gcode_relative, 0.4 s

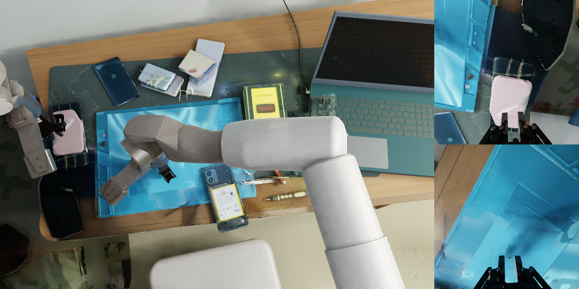R 405 63 17, 1 0 -100, 89 46 1, 14. L 530 296 104, 0 0 -100, -17 99 0, 14. Camera 153 -23 969, 30 -6 -95, -21 -98 0

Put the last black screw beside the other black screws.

T1 G91 G1 X0.7 Y-0.8 Z-7.7 A0.0 B0.0 C0.0 S13.9
T2 G91 G1 X0.0 Y0.0 Z0.0 A0.0 B0.0 C0.0 S14.4
